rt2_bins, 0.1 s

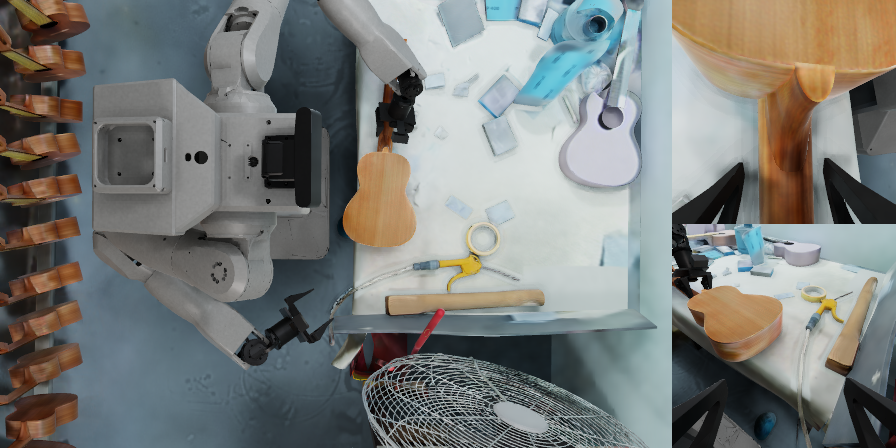R 160 -334 198, 79 52 -33, 56 -83 2, 89. L 356 142 20, -22 -55 -81, -98 9 20, 60. Camera 185 -120 1992, 1 0 -100, 100 0 1

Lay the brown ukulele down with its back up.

0 128 128 128 128 128 128 4 129 128 131 128 128 129 70
